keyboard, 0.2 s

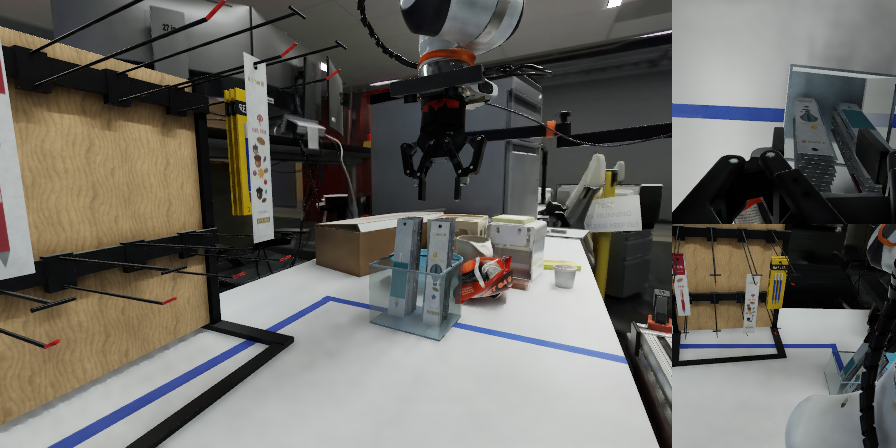R 176 34 581, -8 98 -18, -86 3 52, 53. Camera 267, 0 13 99, 100 2 0

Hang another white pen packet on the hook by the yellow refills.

> d1 f7 w1 e1
